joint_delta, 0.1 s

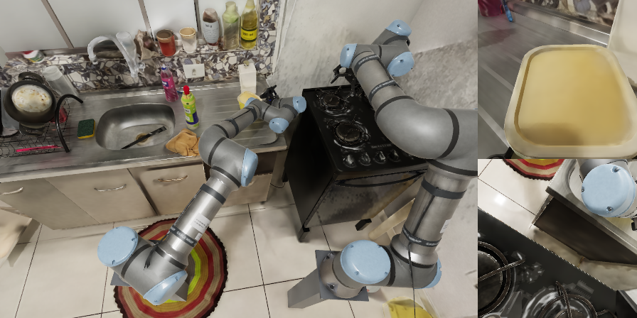R joints -90 -119 -71 -77 111 -134, 707 -390 398, 5 35 -93, 70 65 29, 88. L joints -121 -168 -30 -64 144 -81, 823 -31 152, 47 65 -59, 81 -59 -1, 88. Camera -193 4 1159, 56 2 -83, 6 -100 1

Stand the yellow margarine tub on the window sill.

L503497501506500504499
